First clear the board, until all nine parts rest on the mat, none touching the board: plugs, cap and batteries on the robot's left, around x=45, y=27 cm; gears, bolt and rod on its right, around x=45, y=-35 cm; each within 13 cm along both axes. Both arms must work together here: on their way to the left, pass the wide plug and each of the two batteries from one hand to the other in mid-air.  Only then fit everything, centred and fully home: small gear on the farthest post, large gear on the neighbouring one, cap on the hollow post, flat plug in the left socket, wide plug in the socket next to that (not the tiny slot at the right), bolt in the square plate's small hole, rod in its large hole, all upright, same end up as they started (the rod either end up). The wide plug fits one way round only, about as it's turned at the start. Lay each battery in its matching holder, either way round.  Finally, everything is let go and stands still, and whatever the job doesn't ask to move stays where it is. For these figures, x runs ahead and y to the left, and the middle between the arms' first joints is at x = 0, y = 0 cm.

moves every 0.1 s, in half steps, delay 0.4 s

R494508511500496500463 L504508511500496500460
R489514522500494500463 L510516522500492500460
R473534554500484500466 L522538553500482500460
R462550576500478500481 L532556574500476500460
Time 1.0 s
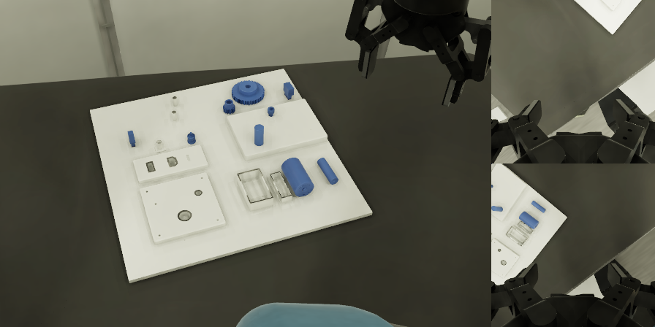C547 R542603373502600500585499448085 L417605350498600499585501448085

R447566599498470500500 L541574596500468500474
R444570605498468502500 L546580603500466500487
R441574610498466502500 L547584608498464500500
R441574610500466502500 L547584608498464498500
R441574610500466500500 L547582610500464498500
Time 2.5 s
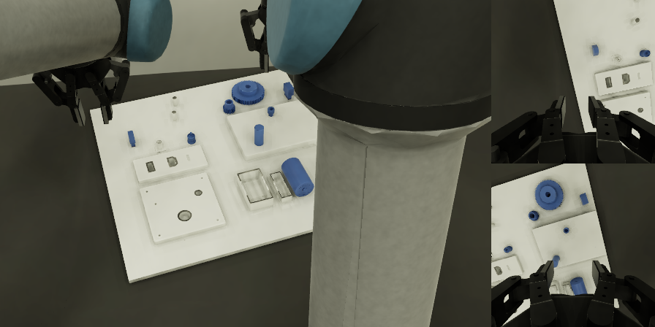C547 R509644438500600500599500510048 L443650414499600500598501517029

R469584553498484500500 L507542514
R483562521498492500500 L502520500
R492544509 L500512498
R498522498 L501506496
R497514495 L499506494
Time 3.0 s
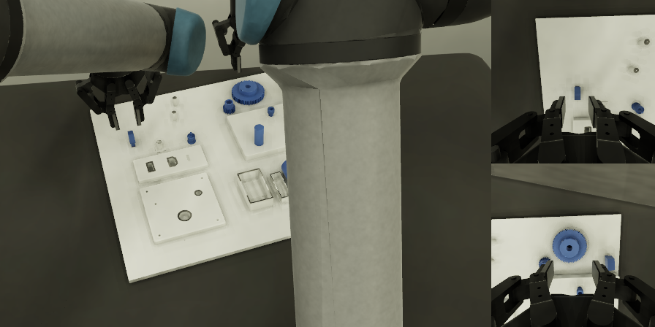C547 R499662459500600500595500530048 L448665427500600500595500531029

R497506493 L499506494
R499506496 L499506496
R499506496
R499506496
R499504496
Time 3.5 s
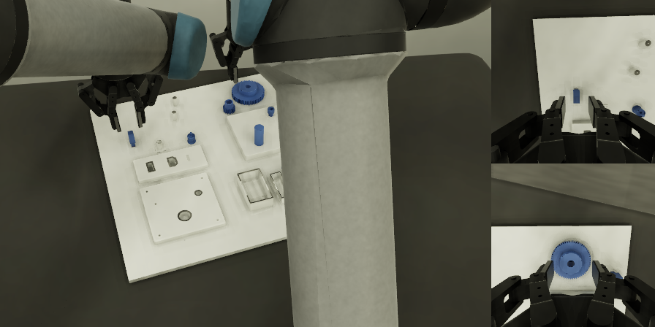C547 R498667460500600500595500532048 L448666427500600500595500531029

R499504496
R498504498
R500502498
hold
hold
hold
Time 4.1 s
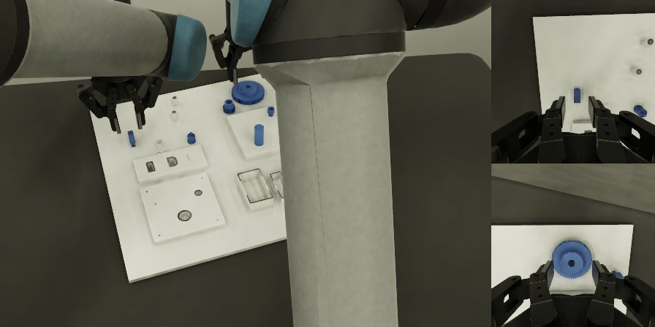C547 R498667460500600500595500532048 L448667427500600500595500531029

hold
R500510500 L500512500
R498522502 L500524500
R498526502 L502530502500502500500
R498524502 L502526502
R498516500 L500516502
R498514500 L500510502502502500500
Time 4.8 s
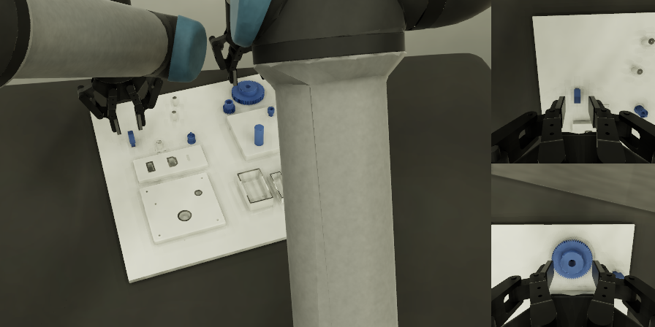C547 R498669460500600500595500532048 L448668427500600500595501531029

R498508500 L500504502
R498506500
hold
hold
hold
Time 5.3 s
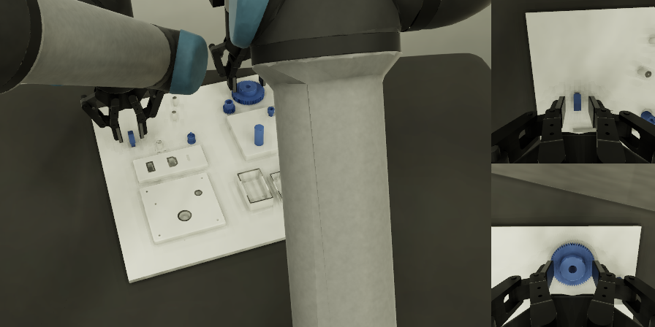C547 R498672460500600500595500533048 L448672427499600500595500530029

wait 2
R500500500500500500460 L500500500500500500471
R500498500500500500460 L500500500500500500471
R500496500500500500460 L500500500500500500473
R500496500500500500469 L500500500500500500487
R500494500500500500469 L500500500500500500491
R500492500500500500469 L500500500500500500491
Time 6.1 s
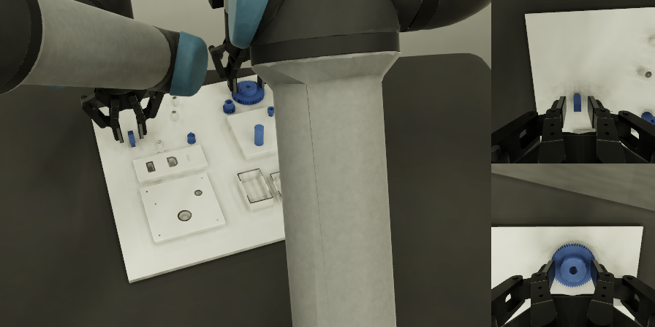C547 R497673460500600500595500532031 L448672427499600500596500530013

R500480500 L498486498500500500491
R500470500 L495474495
R507436497 L462464474
R513410495 L430464453500498498491
R552414468 L398476430500496498491
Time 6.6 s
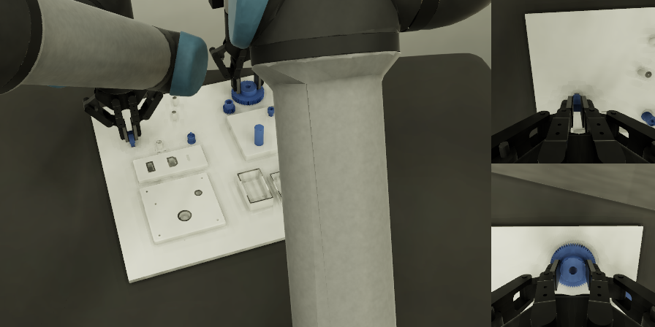C547 R497673460501600499595500532031 L448672427499600500596501530009

R587438444 L389488424
R618470424 L395502427502496500491
R622484423 L407508438
R625496418 L441518461
R625496418 L464524478
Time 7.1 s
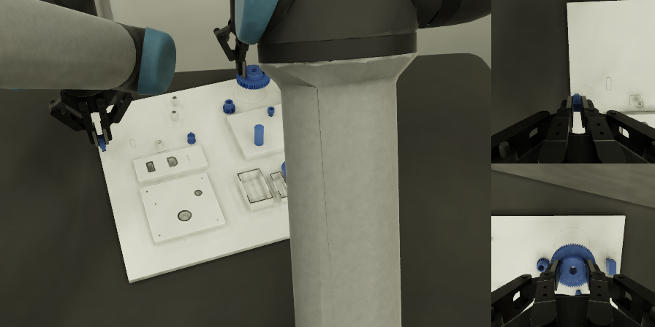C547 R505660453501600499595500533031 L433667416500600499595500531009

R625502418 L487522493
R625506418 L493518496
R606530432 L498510502
R587550446 L498506502
R546558473
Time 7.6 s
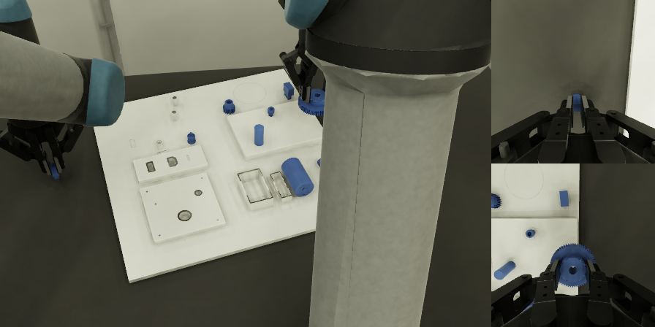C547 R532660434500600499595500533031 L420672406500600500595500532009

R523550488
R504534501
R504526501
R504512501
R504508501
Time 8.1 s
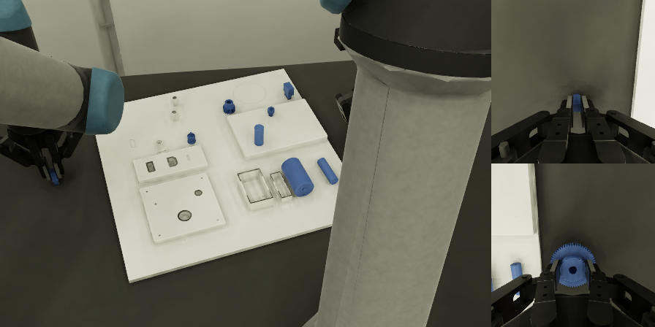C547 R548670423500600500595500533031 L420674407500600500595500532009

hold
hold
hold
hold
hold
